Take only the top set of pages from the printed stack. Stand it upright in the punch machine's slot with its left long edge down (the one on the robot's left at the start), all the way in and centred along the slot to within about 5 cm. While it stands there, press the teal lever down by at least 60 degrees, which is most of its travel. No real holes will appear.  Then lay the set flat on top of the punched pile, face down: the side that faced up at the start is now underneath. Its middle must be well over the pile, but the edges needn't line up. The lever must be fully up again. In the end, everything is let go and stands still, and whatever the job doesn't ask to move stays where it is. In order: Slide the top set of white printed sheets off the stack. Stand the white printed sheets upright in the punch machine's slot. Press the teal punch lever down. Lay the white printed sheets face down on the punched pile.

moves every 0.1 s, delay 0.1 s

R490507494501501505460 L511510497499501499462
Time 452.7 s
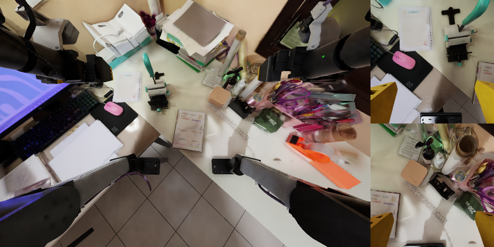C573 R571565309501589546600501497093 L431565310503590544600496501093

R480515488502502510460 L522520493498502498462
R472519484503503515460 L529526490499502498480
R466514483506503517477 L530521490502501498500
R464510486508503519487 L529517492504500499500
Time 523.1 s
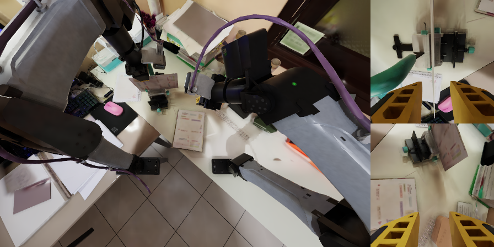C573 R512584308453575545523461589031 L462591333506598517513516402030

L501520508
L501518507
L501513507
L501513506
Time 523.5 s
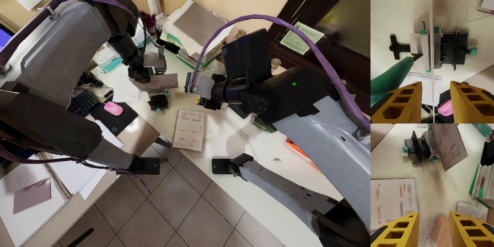C573 R512584308453575545523461589031 L461594334506598517513516402030

L501514505
L501516504
L501517504
L501513504
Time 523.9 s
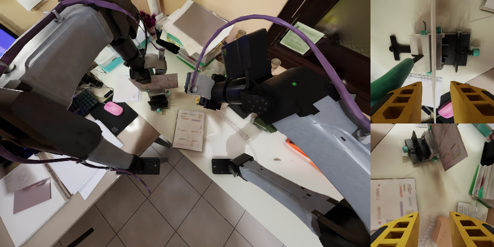C573 R512584308453575545523461589031 L461597334506598517513516402030

L501511504
L501509503
L500509502
L500509502
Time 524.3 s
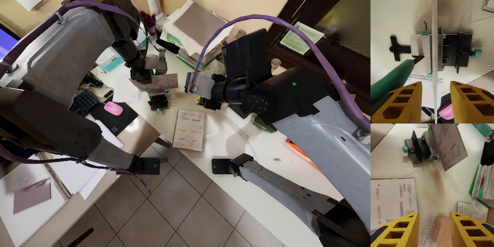C573 R512584308453576545523461589031 L462597335506598518513517402030

L500509501
L501507501
L501504502
L501501502
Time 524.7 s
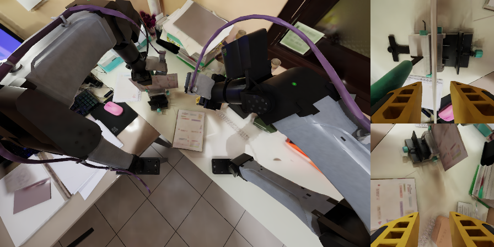C573 R512584308453576545523461589031 L461599335506598518513517402030

hold
hold
hold
hold
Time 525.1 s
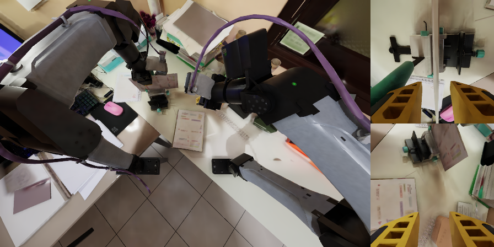C573 R512584308453576545523461589031 L461599335506598518512517402029

L501501499500500500492
L501501499500500500492
L501501499500500500484
L500500499500500500486
L501500500500500500489
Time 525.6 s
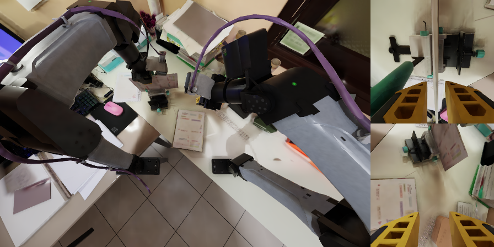C573 R512584308453576545523461589031 L461599335506598518512517402010

L501500500500500500492
L500500500500500500495
hold
L500500498
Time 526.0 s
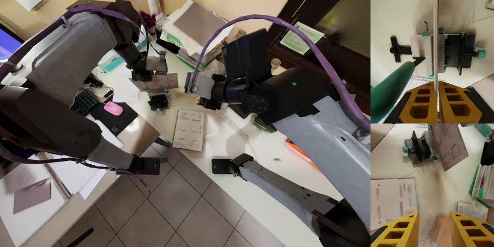C573 R512584308453576545523461589031 L462599336506598519512518402001

L500500498
L500500498
L500500498
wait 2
L501492497
L501483496
L501475494
L501468493
L499466491
L497467490
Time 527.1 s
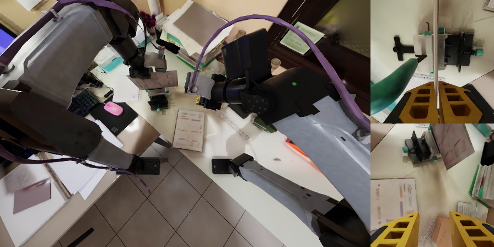C573 R512584308453576545523461589031 L461593335506598520512519403001

L486472487500499500500
L475476484501500500500
L463481483502500500500
L456484483
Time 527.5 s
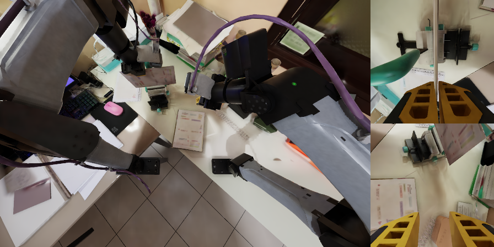C573 R512584308453576545523461589031 L455586333506597522514521403001

L463491484501502501500
L465497485501503501500
L464500487502504500500
L463499489503503500500
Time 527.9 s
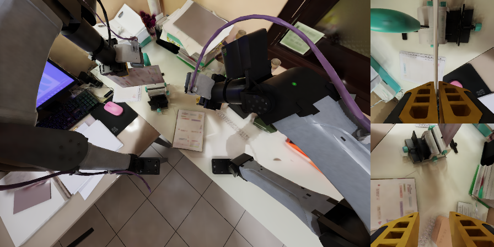C573 R512584308453576545523461589031 L440584328505597523515522404001

L461497492506503500500
L462497495507504500500
L462497497508505501500
L460496500509505501500
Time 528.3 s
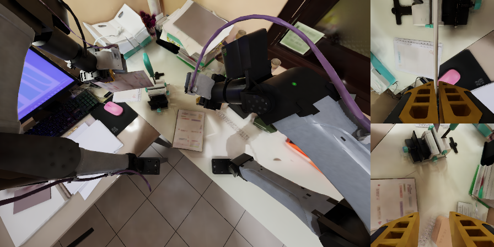C573 R512584308453576545523461589031 L428585324504597525516524404001

L460496501509505501500
L461496501510505501500
L461500505511505502500
L461504509513505502500
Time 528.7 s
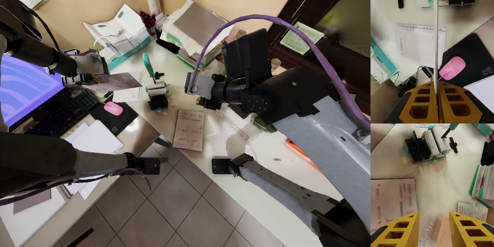C573 R512584308453576545523461589031 L414585322504595531516530406001

L471502512512505502500
L480507524515505503500
L488513536518505503500
L490516538517503503500
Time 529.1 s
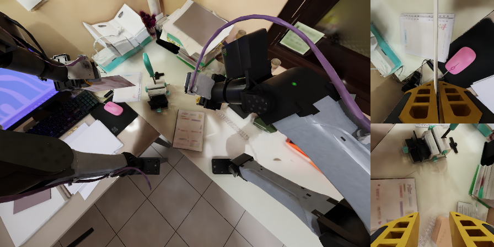C573 R512584308453576545523461589031 L407592325505592539514538409001

L490514543520502504500
L490512549522501505500
L492514551522501504500
L492514554523500504500
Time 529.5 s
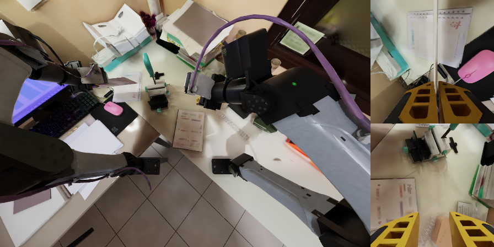C573 R512584308453576545523461589031 L405599332503587550512549414001

L493515557524500503500
L494518553522500502500
L497523546521500502500
L501523540521500502500
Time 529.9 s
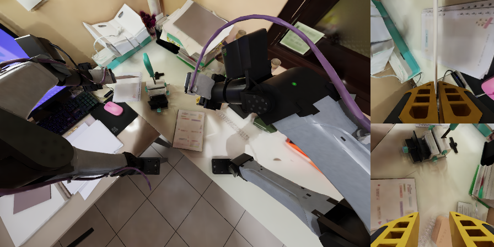C573 R512584308453576545523461589031 L405608344501576564510564424001

L506522531521500502500
L509519525520500502500
L506508521516500502500
L505503520515500502500
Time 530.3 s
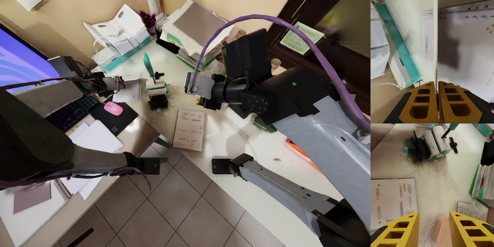C573 R512584308453576545523461589031 L408617345500569572510572431001

L504501520515500502500
L506506515512500501500
L507508513510500501500
L506504514509500501500
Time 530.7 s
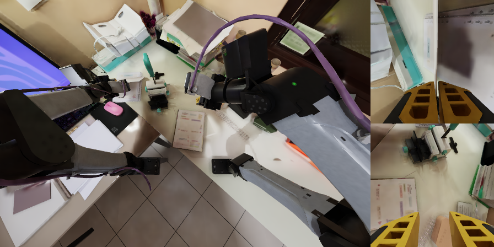C573 R512584308453576545523461589031 L410620346499564577508577436001

L505504513508500500500
L503502512506499500500
L502504511506499500500
L504505510505499500500
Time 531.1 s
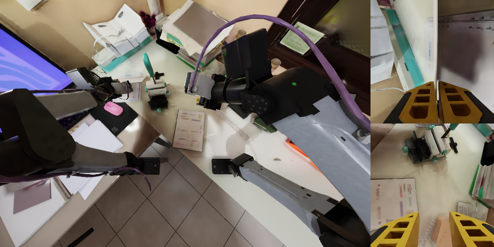C573 R512584308453576545523461589031 L412620347500561579507579439001

L504508509505499500500
L504507509504499500500
L502506508504498500500
L500505507503498500500
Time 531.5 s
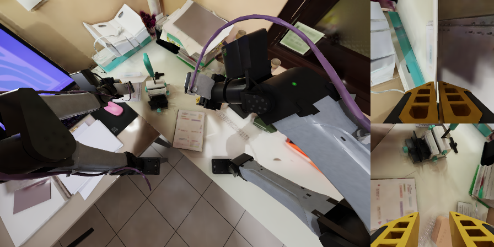C573 R512584308453576545523461589031 L413621348500559581507580441001

L499505507502498500500
L498505507
L498504507
L498504506
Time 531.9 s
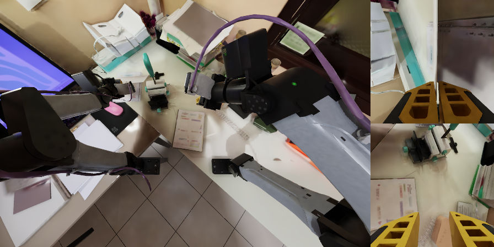C573 R512584308453576545523461589031 L414622349500558582507581442001

L499503503
L499502501
L499502500
L499502500
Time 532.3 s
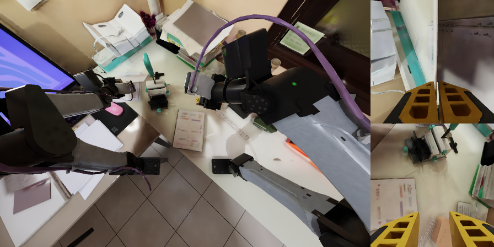C573 R512584308453576545523461589031 L413622350499557582507582443001

L499502500
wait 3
L499502500498500499526
L499502501497500499526
L500506500494500499517
L500505500493500500500
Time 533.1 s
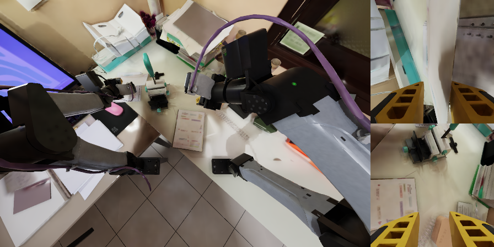C573 R512584308453576545523461589031 L413625349499562579510578439026

L500511498491501500500
L502519495489501499500
L503523493488502499500
L503521493489502500500
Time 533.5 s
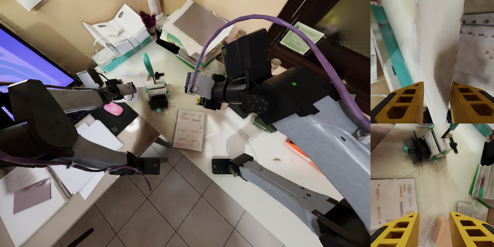C573 R512584308453576545523461589031 L413631347499571571513570430026

L503515495493503501500
L503511496495503501500
L503506495498503501500
L503503493500503502500
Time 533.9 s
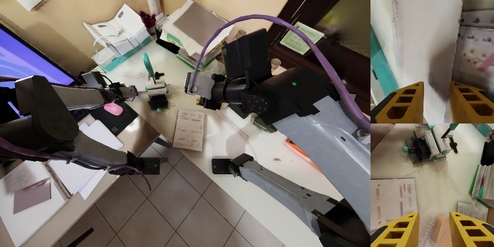C573 R512584308453576545523461589031 L413636346500575566514566426026

L504500489501504502500
L504500484501504502500
L505497480502504502500
L507496475501503501500
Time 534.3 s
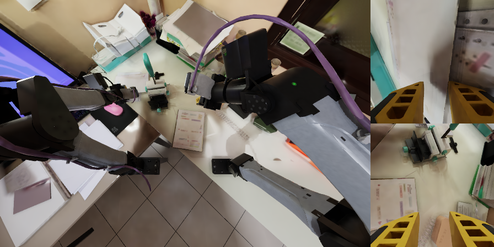C573 R512584308453576545523461589031 L414637343500575566512566426026

L506485473501503501500
L505473474501503501500
L504459475501503501500
L505450476502503501500
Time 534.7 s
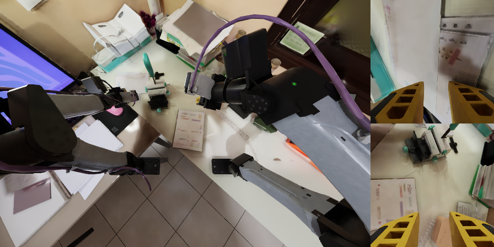C573 R512584308453576545523461589031 L415629337499575566512566426026

L506446474501503500500
L507443473500504499500
L506438474500504499500
L507433475501504499500
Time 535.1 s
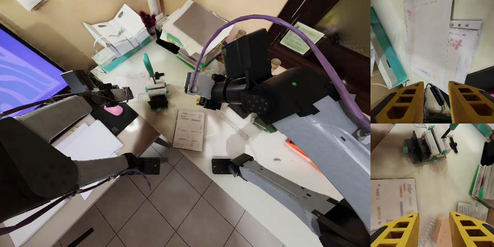C573 R512584308453576545523461589031 L415615331498575566512566426026

L508453480500505499500
L509475484499505498500
L508494488498505498500
L506497491500504498500
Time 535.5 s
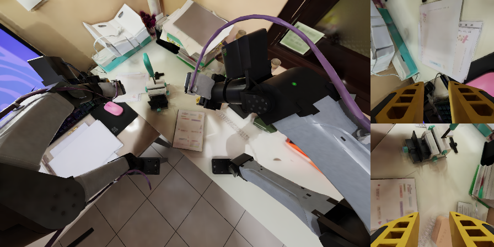C573 R512584308453576545523461589031 L416605327499576565512565425026

L504493496502504499500
L503491497503504500500
L503491498503503500500
L503491499503502501500
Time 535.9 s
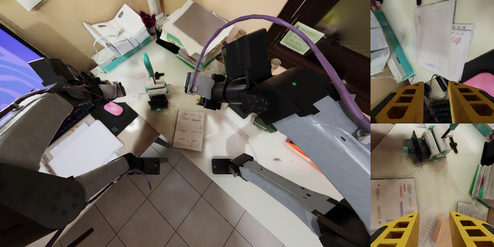C573 R512584308453576545523461589031 L416604326501576566511565425026

L502493500503501501500
L501497500
hold
hold
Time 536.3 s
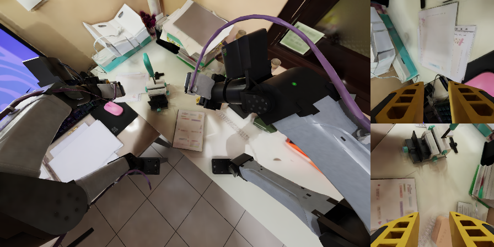C573 R512584308453576545523461589031 L417603326501574567510567426026

hold
hold
hold
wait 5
L499499502
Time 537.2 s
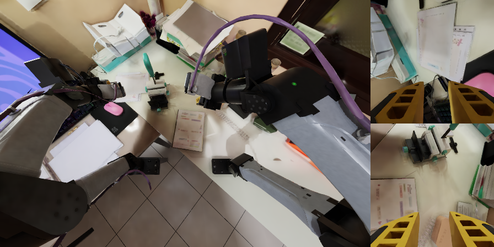C573 R512584308453576545523461589031 L417603326501575567510566426026

L499499502
L499499502
hold
hold
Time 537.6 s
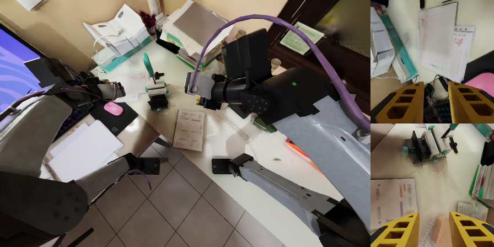C573 R512584308453576545523461589031 L417603326501574567510567426026

hold
hold
hold
hold
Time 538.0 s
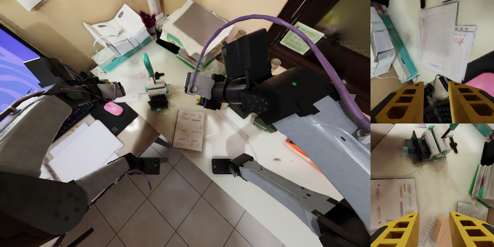C573 R512584308453576545523461589031 L417603326501574567510567426026

hold
hold
hold
hold
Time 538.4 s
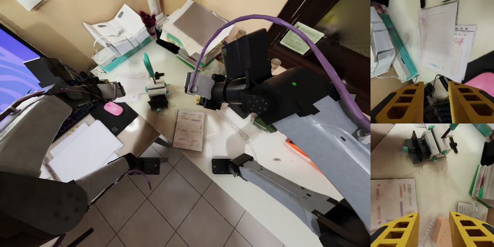C573 R512584308453576545523461589031 L417603326501574567510567426026

done
